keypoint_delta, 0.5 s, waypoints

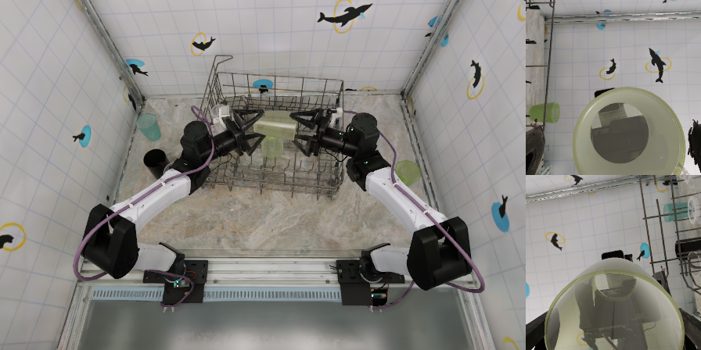R 58 626 498, -90 2 43, -5 99 -15, 75. L -30 630 509, 87 -2 50, -1 -100 -2, 95. Camera 954, -3 87 49, 100 4 0

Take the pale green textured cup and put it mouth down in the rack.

R497502498497543493502461505 L500500500500495499500504500
